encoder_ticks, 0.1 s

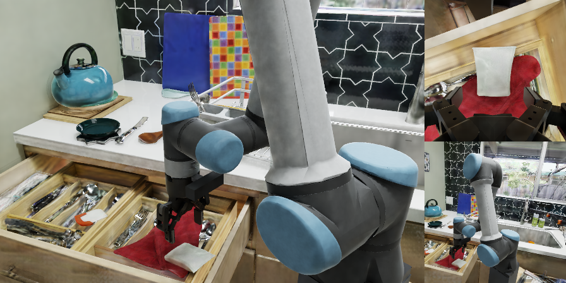R joints -184 -69 144 -163 -89 168, 354 112 183, -3 2 -100, -14 99 2, 85. Camera -221 538 749, 68 -60 -43, -66 -75 0
-48,1264,3688,191,1034,3959,85

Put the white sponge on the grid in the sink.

-48,1273,3691,180,1036,3959,85
